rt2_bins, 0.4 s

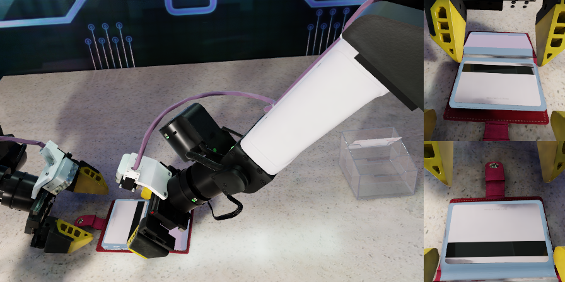R 234 104 24, 9 75 -65, 99 -13 -1, 95. L 249 183 30, -8 -88 -46, -100 9 1, 95. Camera -125 -4 495, 75 -3 -66, -7 -100 -4

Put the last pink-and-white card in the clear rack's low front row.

0 128 128 128 128 128 129 29 128 128 128 128 128 128 1
